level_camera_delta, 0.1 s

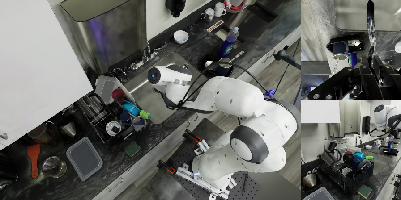R 167 954 644, 46 73 50, -71 -4 71, 12. Camera 1251, 0 89 45, 100 1 0

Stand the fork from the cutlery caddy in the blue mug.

R527508526499498499488
